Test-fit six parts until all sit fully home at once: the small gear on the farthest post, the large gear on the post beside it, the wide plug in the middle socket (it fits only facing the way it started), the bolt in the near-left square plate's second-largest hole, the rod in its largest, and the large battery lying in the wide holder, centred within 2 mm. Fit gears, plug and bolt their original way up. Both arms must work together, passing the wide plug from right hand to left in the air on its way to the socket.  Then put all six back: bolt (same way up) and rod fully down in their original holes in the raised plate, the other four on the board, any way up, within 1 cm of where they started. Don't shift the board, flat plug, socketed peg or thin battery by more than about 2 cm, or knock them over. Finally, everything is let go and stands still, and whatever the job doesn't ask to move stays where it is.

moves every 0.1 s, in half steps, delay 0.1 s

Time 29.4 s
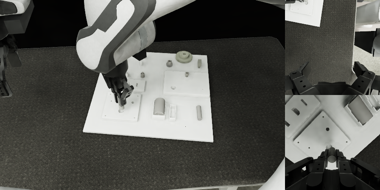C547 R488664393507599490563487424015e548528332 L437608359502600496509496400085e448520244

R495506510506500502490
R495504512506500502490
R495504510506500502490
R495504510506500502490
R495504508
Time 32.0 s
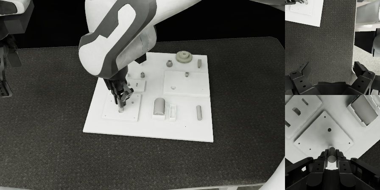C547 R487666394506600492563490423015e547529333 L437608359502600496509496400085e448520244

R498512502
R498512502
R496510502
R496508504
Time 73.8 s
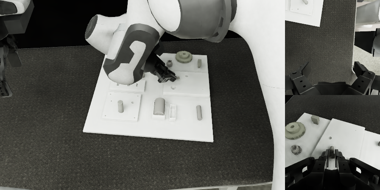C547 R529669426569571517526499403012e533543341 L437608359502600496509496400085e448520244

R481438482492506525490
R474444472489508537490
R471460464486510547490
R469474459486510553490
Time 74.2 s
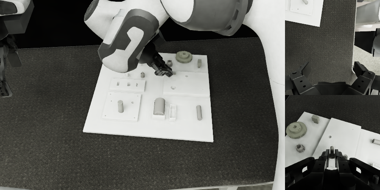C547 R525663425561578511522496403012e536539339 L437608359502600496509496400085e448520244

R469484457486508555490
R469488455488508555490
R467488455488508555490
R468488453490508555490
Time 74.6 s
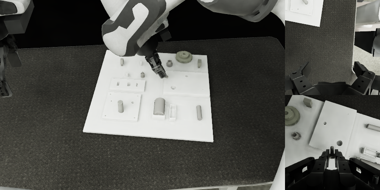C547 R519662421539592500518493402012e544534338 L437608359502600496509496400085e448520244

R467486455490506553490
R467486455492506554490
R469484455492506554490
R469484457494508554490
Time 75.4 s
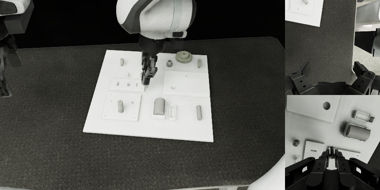C547 R505660411482597483516485402012e556529336 L437608359502600496509496400085e448520244

R479490462498508548490
R479492462498508548490
R487506467499506538490
R494518471500506528490
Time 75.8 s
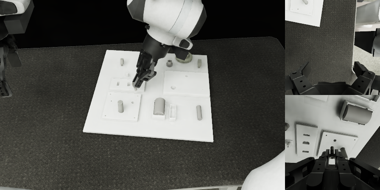C547 R499658407455587479517485403012e561528337 L437608359502600496509496400085e448520244

R498526476500504520490
R501526482501504512490
R507528487
R511530491
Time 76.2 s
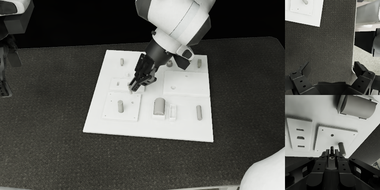C547 R496660404444580478518486403012e564529338 L437608359502600496509496400085e448520244

R513530493
R512532495504504496490
R512532497504504496490
R512528497504504496490
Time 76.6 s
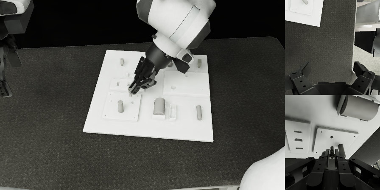C547 R496662404443579478518486403012e564530340 L437608359502600496509496400085e448520244

R514522497504504494490
R514518499504504494490
R514514499504504494490
R512514499504502496490
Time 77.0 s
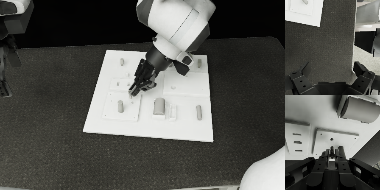C547 R496664404443579478518486403012e564531341 L437608359502600496509496400085e448520244

R512512497504502496490
R512512495
R510508495
R506504495
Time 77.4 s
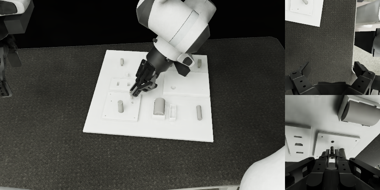C547 R498665404444580480517487402012e564531341 L437608359502600496509496400085e448520244

R502500496
hold
hold
R500496500
R500496500
R500496500
R500496500
R502496500
R502496500
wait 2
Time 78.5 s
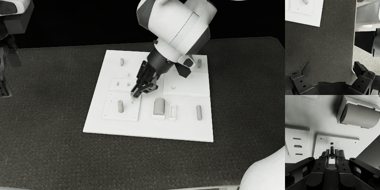C547 R498666404444580480517488402012e564531341 L437608359502600496509496400085e448520244

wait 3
R498502496
R496504494
R496506496
R496508498
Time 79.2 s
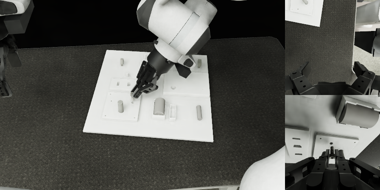C547 R498666403444580480517487402012e564531341 L437608359502600496509496400085e448520244

R498510500
R498510502
R498512502
R498514504
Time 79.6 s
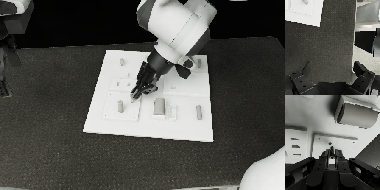C547 R498666402444580480517487402012e564531341 L437608359502600496509496400085e448520244

R498516504
R498518506
R498518506
R496518506
R495518508
R495520508
R493520507
R493520509
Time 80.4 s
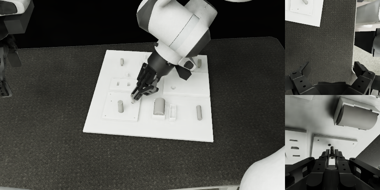C547 R498667402444581480517487402012e564531341 L437608359502600496509496400085e448520244

R493520509
R493520509
R493520509
R493518511
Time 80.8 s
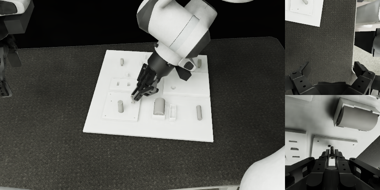C547 R498667402444581480517487402012e564531341 L437608359502600496509496400085e448520244

R493516511
R493516511
R493516511
R491514511
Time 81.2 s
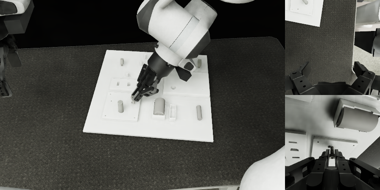C547 R498668402445581480517487402012e564532341 L437608359502600496509496400085e448520244

R491510509
R493508507
R496508504
R498506500
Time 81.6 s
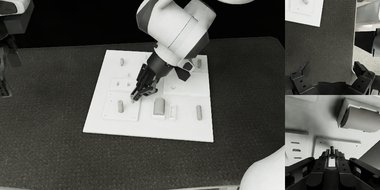C547 R498669403444580480517488402012e564533343 L437608359502600496509496400085e448520244

hold
hold
hold
R500500498506500502490
R502502496511500507490
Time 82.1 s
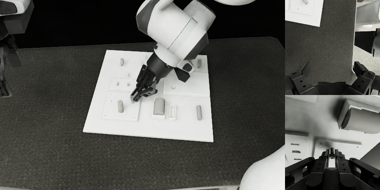C547 R498670403444580480517488402012e565533343 L437608359502600496509496400085e448520244

R504502494519502512490
R504502494525502514490
R504502494519502510490
R502502496512502505490
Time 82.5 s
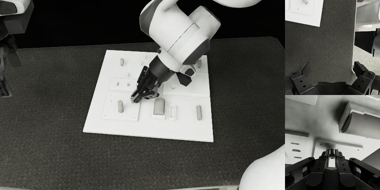C547 R498671403439578486518497402012e566533343 L437608359502600496509496400085e448520244

R502502496506502502490
R502504498
R502504498
R502504498
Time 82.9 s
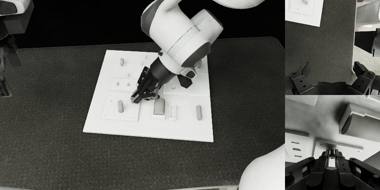C547 R498671403438578488518500402012e567533343 L437608359502600496509496400085e448520244

R502504498
R502504498
R502504498
R502504498
R502504498
R502504498
R502504498
R502504498
R502504498
R502504498
R502504498
R502500498
R502498498
R502498498502502500516
R502498498502502500516
R502498498502502500516
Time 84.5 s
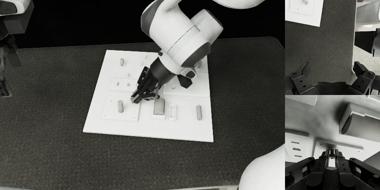C547 R498671403438578488518500402016e567533343 L437608359502600496509496400085e448520244

R504498498502502500507
R506496498
R508494499
R508494497
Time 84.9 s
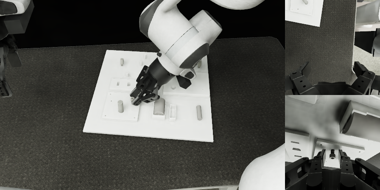C547 R497671403438578489518501402027e567533344 L437608359502600496509496400085e448520244

R506496495
R504496494
R502496494
R500496496
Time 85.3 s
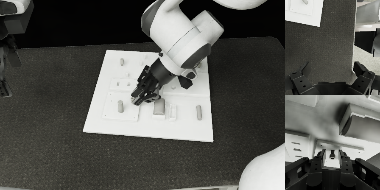C547 R498671403438578490517501402027e567533344 L437608359502600496509496400085e448520244

R500486498
R502476498
R502468498
R502462498
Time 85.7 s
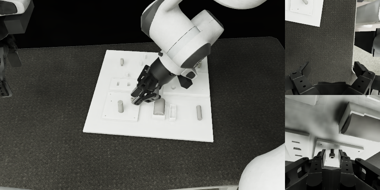C547 R498670403438578490518502402027e567533343 L437608359502600496509496400085e448520244

R500456496
R500454494
R509450507494498498500
R520448520495496494500
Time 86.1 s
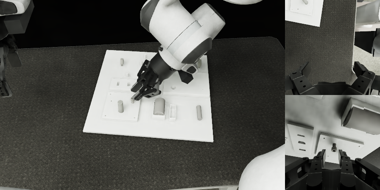C547 R498666404439578492518504402027e567530339 L437608359502600496509496400085e448520244

R537462543495486482500
R549474564498480474500
R540486555498484476500
R537496561500482474500
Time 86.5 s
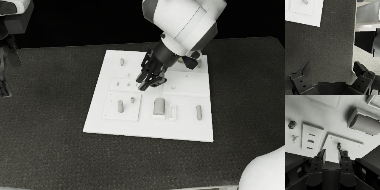C547 R503660410446583490524504403027e566528337 L437608359502600496509496400085e448520244

R539506565500478470500
R530508555498480474500
R535512565500480472500
R542516574502478470500
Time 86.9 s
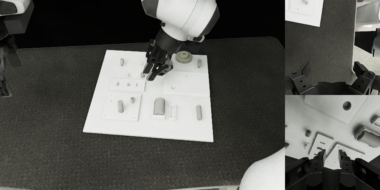C547 R509658418457590489534504406027e565529338 L437608359502600496509496400085e448520244

R537518561500482474500
R541518569502482472500
R546518576505480468500
R539516563502484472500
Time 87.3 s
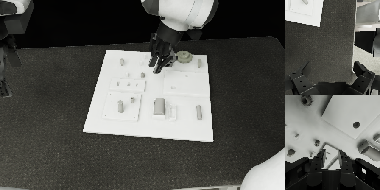C547 R514659426469595489544504410027e563531341 L437608359502600496509496400085e448520244

R542516572504482470500
R548516576507480468500
R543516566506484470500
R541518565506486472500
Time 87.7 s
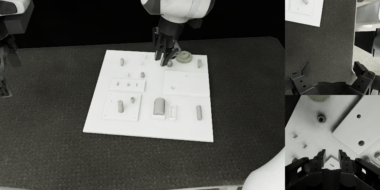C547 R520659435481598493554504416027e562534344 L437608359502600496509496400085e448520244

R539518561506486472500
R539518559506488474500
R538516553506490476500
R533522543504492480500
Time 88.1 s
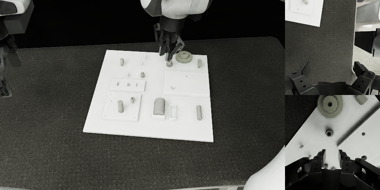C547 R524660442490599497561504421027e560537347 L437608359502600496509496400085e448520244

R527526534501496482500
R522530528501496484500
R520530526501498486500
R518530526501498486500
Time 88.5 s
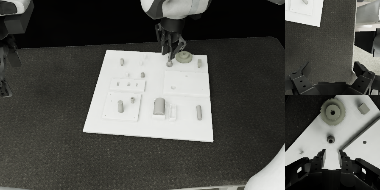C547 R526662445494600498563502423027e559539348 L437608359502600496509496400085e448520244

R518528528503498488500
R518526528503500488500
R516522525503500488500
R516518523503500488500
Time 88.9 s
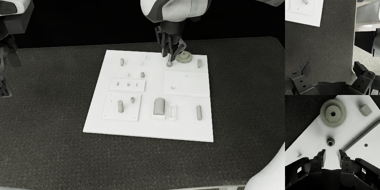C547 R526665445495600498564501423027e559541350 L437608359502600496509496400085e448520244

R514514523503500490500
R514510523503500490500
R514510521503500490500
R514510521503500490500
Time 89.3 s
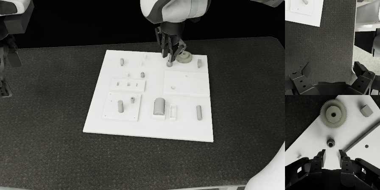C547 R526665446496600498565501424027e559541350 L437608359502600496509496400085e448520244

R511510517503502492500
R507508511500502494500
R504504506
hold
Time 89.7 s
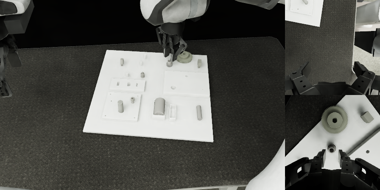C547 R528667448500600500565500424027e558543351 L437608359502600496509496400085e448520244

hold
R502496496
R502496494
R500498494
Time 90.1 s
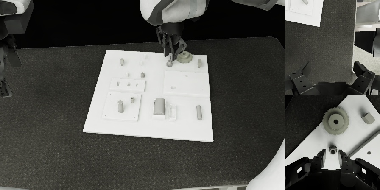C547 R528667449500600500564500423027e557543352 L437608359502600496509496400085e448520244

R500498494
R500498494
R500496496
R500496498
R500496498
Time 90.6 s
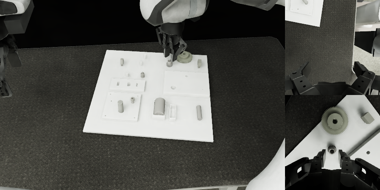C547 R528667449500600499564499423027e557543352 L437608359502600496509496400085e448520244

R500496498
R500506498
R500512498
R500518498
R500518498
R500524498
R500526500
R500528500
R500528502
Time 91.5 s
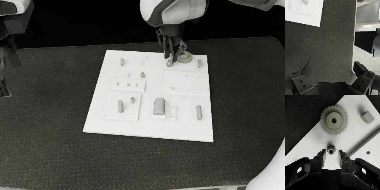C547 R528669448501600498564498423027e557544352 L437608359502600496509496400085e448520244

R498522504
R498518506
R497514508
R497512510
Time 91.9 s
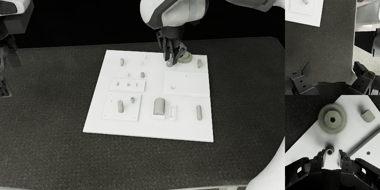C547 R528670447501600497564497424027e557545353 L437608359502600496509496400085e448520244

R497512510
R497512508
R500510506
R500506504
hold
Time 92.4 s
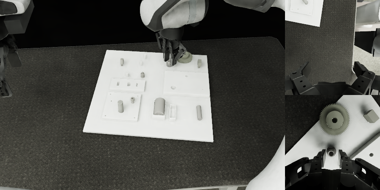C547 R528672448500600499564499424027e557545353 L437608359502600496509496400085e448520244

hold
hold
hold
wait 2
R500498500500500500473
